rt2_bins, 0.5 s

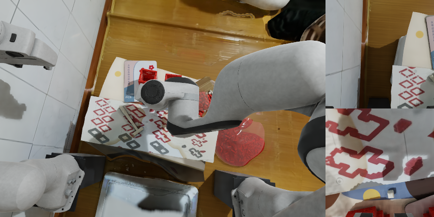R 336 18 54, 19 -7 -98, 25 97 -2, 18. L 331 408 313, 2 -1 -100, 3 -100 1, 78. Camera 114 -10 806, 25 3 -97, 11 -99 0

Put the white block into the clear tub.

0 127 128 115 128 129 128 197 128 128 128 128 128 128 0
